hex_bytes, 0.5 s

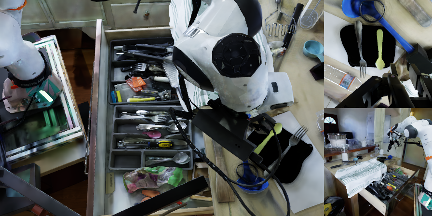R 219 630 281, 33 94 10, -69 17 70, 26. Camera 808, 0 89 46, 100 0 0

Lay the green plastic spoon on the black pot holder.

804803803800800800B5D
